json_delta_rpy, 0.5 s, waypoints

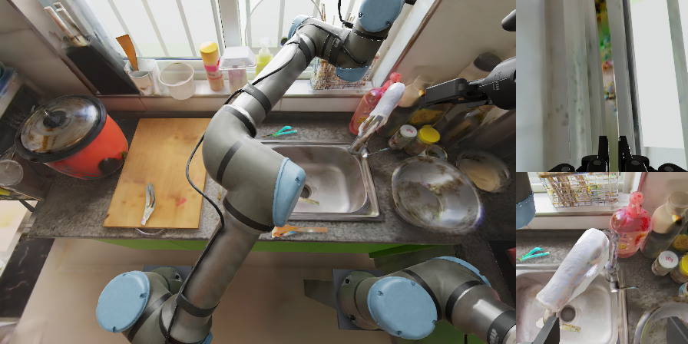R 376 -369 609, 52 1 -85, 0 -100 -1, 88. L 790 -366 627, 85 -44 -27, 48 88 6, 11. Camera 51 -1 941, 44 2 -90, 2 -100 -2

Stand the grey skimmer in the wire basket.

{"left": {"position": {"x": -0.4, "y": -1.1, "z": -104.1}, "grip": 0.00}}
